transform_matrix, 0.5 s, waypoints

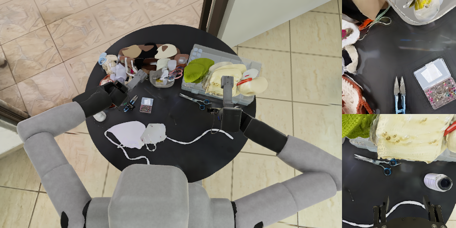R 398 -232 164, 40 -4 -92, -9 -100 0, 65. L 465 185 15, 13 1 -99, -58 -81 -9, 16. Camera 69 -21 1147, 30 -1 -95, 1 -100 1
right matrix: 0.912 -0.093 0.401 0.398 -0.083 -0.996 -0.041 -0.232 0.403 0.003 -0.915 0.164; gripper: 0.065
left matrix: 0.804 -0.579 0.135 0.465 -0.585 -0.811 0.010 0.185 0.104 -0.087 -0.991 0.015; gripper: 0.016

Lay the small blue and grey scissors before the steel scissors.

right matrix: 0.911 -0.092 0.402 0.398 -0.083 -0.996 -0.040 -0.232 0.404 0.003 -0.915 0.164; gripper: 0.066
left matrix: 0.804 -0.579 0.135 0.466 -0.585 -0.811 0.010 0.184 0.104 -0.087 -0.991 0.015; gripper: 0.033
